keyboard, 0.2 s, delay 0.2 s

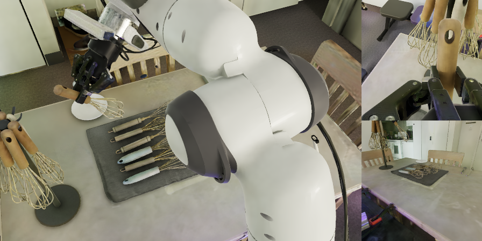R -251 564 540, -51 61 -60, -73 7 68, 23. Camera 958, 0 77 63, 100 0 0

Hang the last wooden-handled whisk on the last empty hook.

> a12 s9 x23
